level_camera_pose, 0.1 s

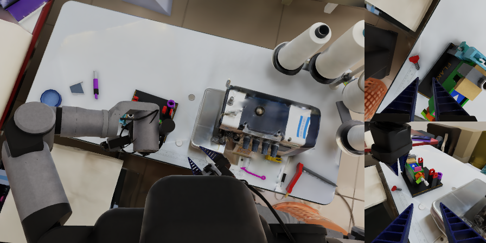R 44 1019 81, -62 36 70, 72 -9 69, 50. L -141 1068 138, -22 98 1, -28 -7 96, 27. Camera 1159, 0 98 18, 100 0 0
R511755270438536570572491569050 L465767284478598501472493596027

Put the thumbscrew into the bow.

R511755270438536570572491569051 L465771282483599499464495593026
